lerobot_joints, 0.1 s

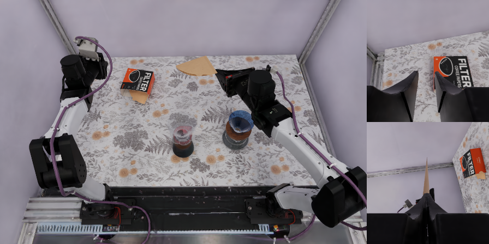R joints 25 71 59 0 5 91, 375 -99 337, 92 35 -18, -17 -7 -98, 0. L joints 8 89 66 11 16 7, 492 334 269, 97 -14 -18, -16 -98 -8, 26. Camera -181 9 953, 51 2 -86, 0 -100 -2
{"right_j1.pos": 25.2, "right_j2.pos": 71.1, "right_j3.pos": 59.5, "right_j4.pos": 0.5, "right_j5.pos": 4.7, "right_j6.pos": 91.1, "right_grip.pos": 0, "left_j1.pos": 7.6, "left_j2.pos": 89.0, "left_j3.pos": 66.5, "left_j4.pos": 11.3, "left_j5.pos": 15.7, "left_j6.pos": 7.4, "left_grip.pos": 30}

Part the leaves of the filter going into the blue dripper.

{"right_j1.pos": 25.2, "right_j2.pos": 71.1, "right_j3.pos": 59.5, "right_j4.pos": 0.5, "right_j5.pos": 4.7, "right_j6.pos": 91.1, "right_grip.pos": 0, "left_j1.pos": 4.2, "left_j2.pos": 87.5, "left_j3.pos": 84.2, "left_j4.pos": -13.3, "left_j5.pos": 18.8, "left_j6.pos": 9.1, "left_grip.pos": 23}
